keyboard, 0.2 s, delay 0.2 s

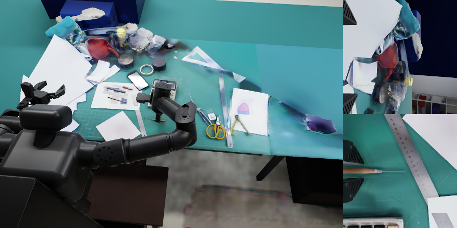R -74 1233 770, -9 100 1, 16 0 99, 24. L -636 1057 895, 25 28 93, 97 -3 -26, 108. Camera 1257, 0 84 55, 100 0 0

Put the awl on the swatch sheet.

R> f2 x1
